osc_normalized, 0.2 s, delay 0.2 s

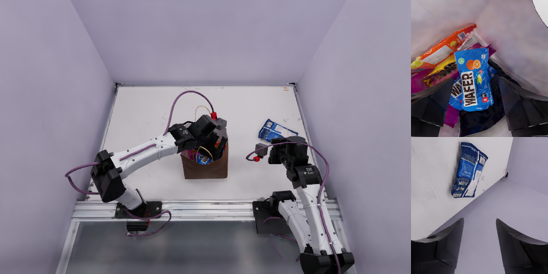R 230 -332 200, 76 0 -65, 65 0 76, 55. L 204 -21 185, 28 -51 -81, -62 -74 25, 79. Camera -163 14 969, 49 -1 -87, -1 -100 1

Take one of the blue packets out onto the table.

[0.000, 0.000, 0.000, 0.000, 0.000, 0.000, -0.25, -0.001, 0.001, -0.005, 0.000, 0.000, 0.000, -0.77]
